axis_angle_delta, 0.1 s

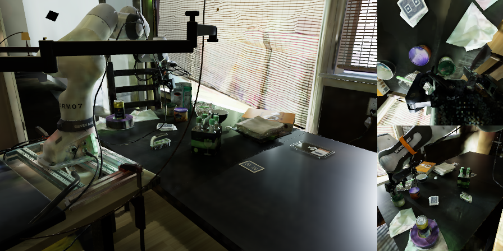R 734 277 145, 11 0 -99, -14 99 -2, 88. Camera -488 -931 545, 73 60 -33, 64 -77 1

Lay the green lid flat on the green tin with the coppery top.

position: -0.9 -0.1 2.2; rotation: 0.70 -0.64 0.32 0.8
